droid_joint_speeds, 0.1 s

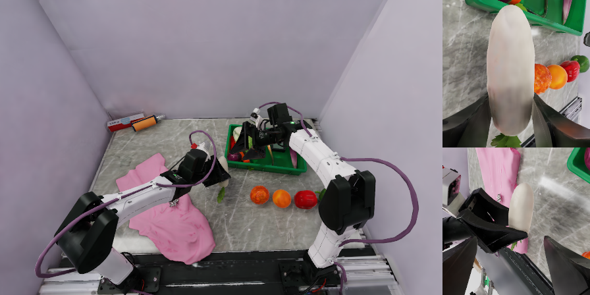R joints 14 106 93 -44 -45 23, 378 -84 214, 22 78 -58, 20 -62 -76, 84. L joints -39 95 59 0 7 -50, 325 -20 129, 55 -60 -58, -10 -73 67, 46. Camera -73 5 823, 62 -3 -79, -4 -100 1

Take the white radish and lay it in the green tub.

[0.18, 0.12, -0.10, 0.40, 0.10, 0.24, 0.01, 0.01, 0.02, 0.04, -0.03, 0.00, 0.01, 1.00]
